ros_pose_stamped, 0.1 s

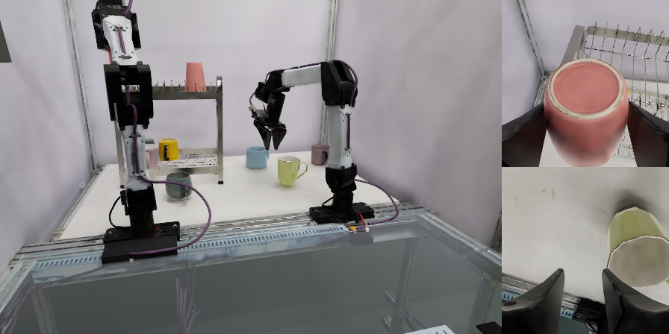R 287 -148 169, 20 17 -96, 34 -94 -10, 38. L 327 354 523, 99 8 -8, 8 -100 3, 71. Camera -824 188 469, 92 -22 -31, -23 -97 0
right_pose: {position: {x: 0.2871, y: -0.1482, z: 0.1685}, orientation: {x: -0.977, y: -0.164, z: -0.114, w: 0.069}}
right_gripper: {position: 0.0380}
left_pose: {position: {x: 0.3267, y: 0.3536, z: 0.5233}, orientation: {x: -0.735, y: -0.042, z: -0.677, w: 0.017}}
left_gripper: {position: 0.0713}

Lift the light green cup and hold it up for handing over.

right_pose: {position: {x: 0.2751, y: -0.1772, z: 0.1628}, orientation: {x: -0.984, y: -0.158, z: -0.079, w: -0.001}}
right_gripper: {position: 0.0389}
left_pose: {position: {x: 0.3133, y: 0.3381, z: 0.5538}, orientation: {x: -0.701, y: -0.005, z: -0.713, w: 0.004}}
left_gripper: {position: 0.0310}
